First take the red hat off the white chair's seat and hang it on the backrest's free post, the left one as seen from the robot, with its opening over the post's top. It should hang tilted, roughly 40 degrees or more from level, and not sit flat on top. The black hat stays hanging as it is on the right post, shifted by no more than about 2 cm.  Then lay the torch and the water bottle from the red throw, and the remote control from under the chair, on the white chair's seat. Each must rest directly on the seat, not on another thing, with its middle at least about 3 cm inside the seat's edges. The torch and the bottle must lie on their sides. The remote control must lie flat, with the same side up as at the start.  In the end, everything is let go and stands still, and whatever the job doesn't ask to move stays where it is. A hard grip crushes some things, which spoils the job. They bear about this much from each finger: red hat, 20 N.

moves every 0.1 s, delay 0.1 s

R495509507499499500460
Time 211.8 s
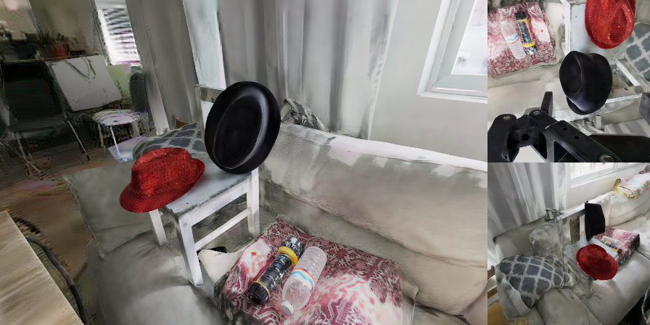C527 R462465341509593535435479573087e361419245

R490518514497498501460
R483531524496497501460
R479540532495497502460
R474550540495497502460
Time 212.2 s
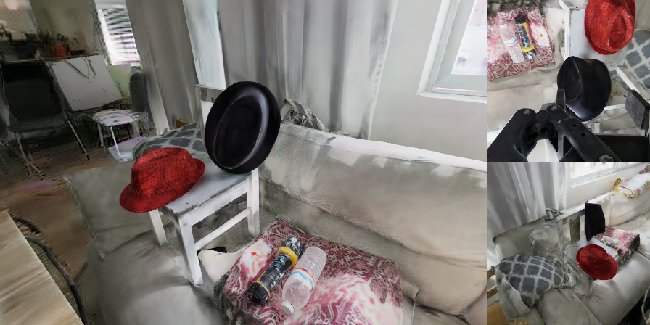C527 R459470344507594532433481572060e362418246

R471556544494497503468
R469561547494497503478
R468564548493497503487
R467565549493497503500
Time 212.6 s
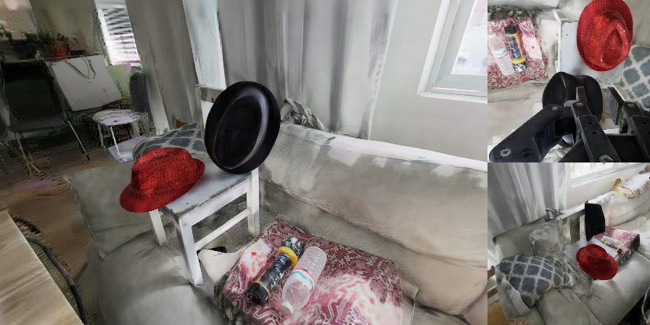C527 R449489358503597525430485570024e368413253

R466565549493497503500
R466566550494497503500
R466566550494497503500
R466566550494497503500
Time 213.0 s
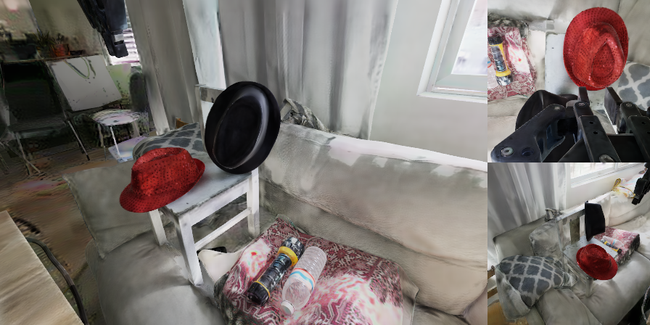C527 R438508372500598518427488567024e377407265

R466567550494497503500
R467564549495498503500
R469561550495498503500
R472554547496498503500
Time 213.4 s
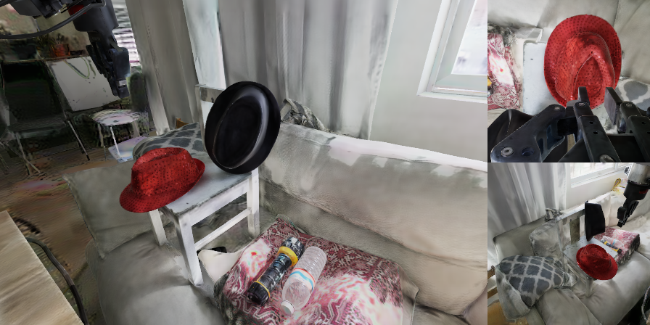C527 R429526383499599512425491565024e386403281

R475549545496499503500
R480542539497499502500
R484536534497499501500
R491523524
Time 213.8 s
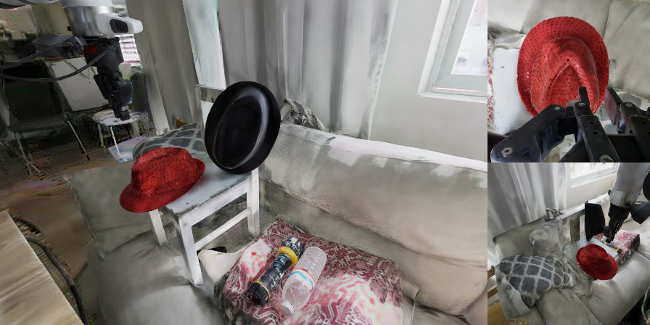C527 R420540394496600508423491564024e394404299

R496512516
R500503510
R501498506
R501497503
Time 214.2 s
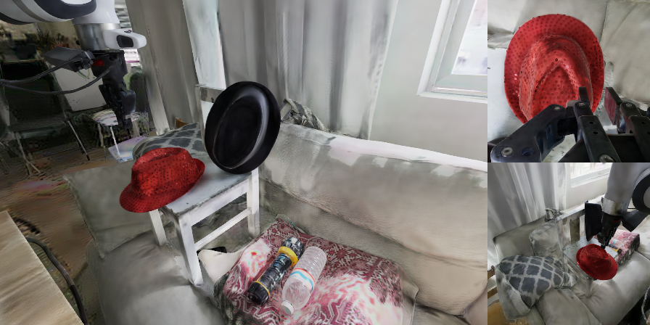C527 R419545399495600507423492564024e398406306

hold
hold
hold
hold
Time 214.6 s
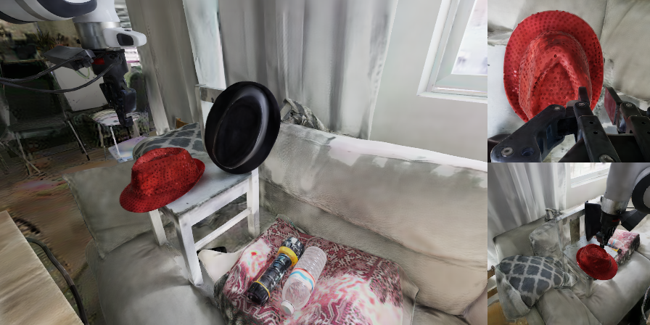C527 R419545399495600507423492564024e398406306

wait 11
R503505504503501500500
R506510510506501501500
R509518517510502501500
R512525522511503502500
R515534525513503502500
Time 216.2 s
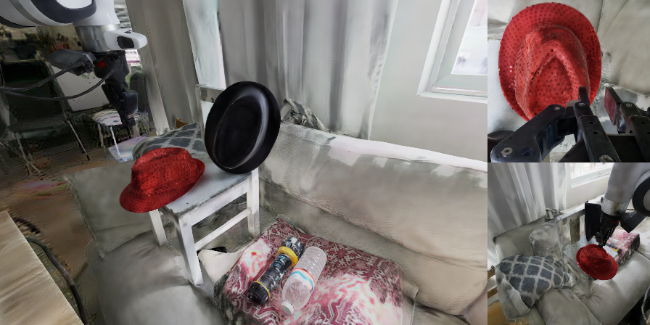C527 R419546401496599513424489564024e399407308

R518540528513504502500
R518545527513503502500
R516547526512503502500
R514545524509502502500
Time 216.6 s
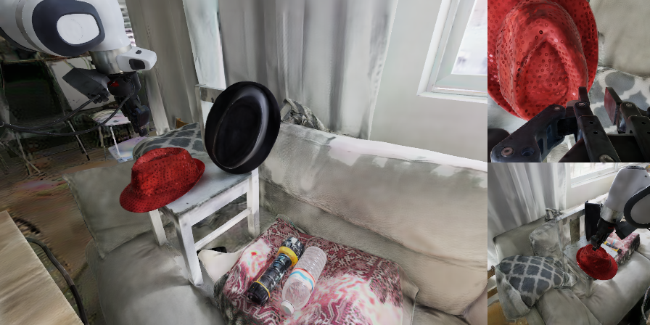C527 R423555408496597526427480565024e405411317

R512542523507502502500
R510536521506502502500
R508532519505502502500
R507526515503501501500
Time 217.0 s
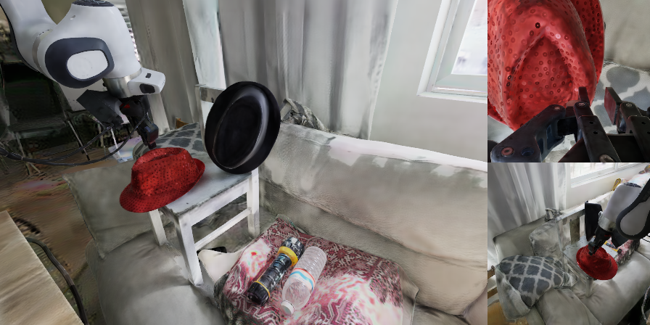C527 R425566411496595532428475565024e414418325

R506522513
R506515511
R506510509
R506507508
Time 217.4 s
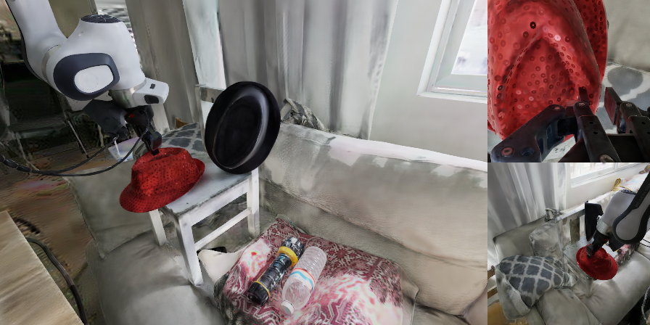C527 R425571413495594533429473565024e418422329

R506505507
R506505506
R505505505
R503505503
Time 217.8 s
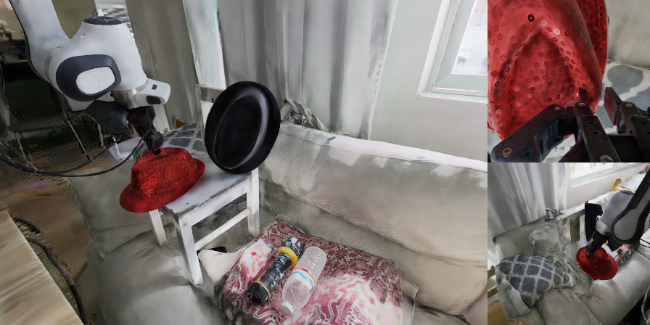C527 R426571414495594534429473565024e418423330

R502503502
R501503500
R501503499
R501503499
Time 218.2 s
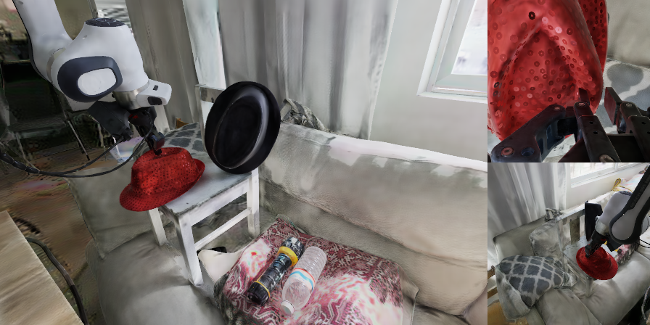C527 R426572415495594534429473565024e419424331

R501503499500500500483
R501503499500500500483
R501503499500500500486
hold
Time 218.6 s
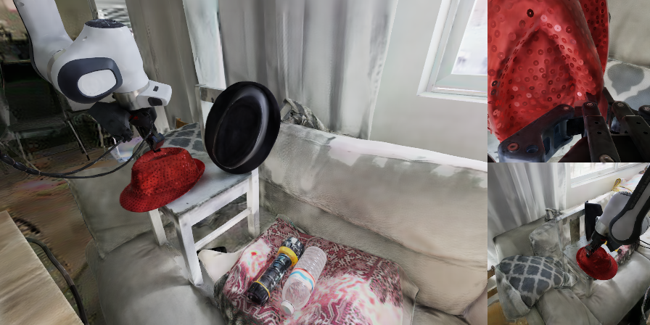C527 R427572415495594534429473565009e419424331

R500500498
R501500498
R501500498
R500500498
R500500498
R500500498
R501500498
R501500498
R501500498
R500500498498500499500
R499499499497500497500
R496498500494500494500
R494498500491501492500
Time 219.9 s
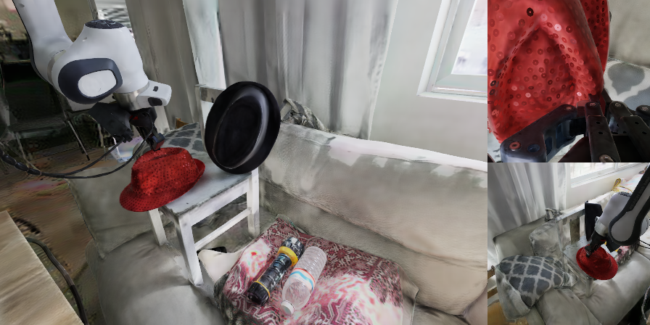C527 R427573415497594534428474564007e416424332

R484495500490502491500
R482494500491502493500
R472492500491502493500
R473494499492501496500
